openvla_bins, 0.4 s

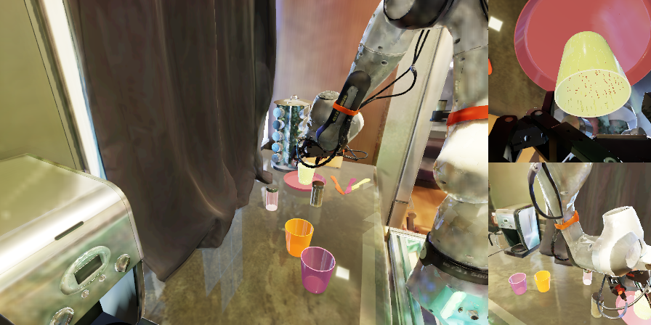R 270 8 1034, -2 67 74, -100 4 -7, 88. Camera 502, -1 -92 -38

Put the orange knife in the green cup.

133 104 116 124 130 128 246
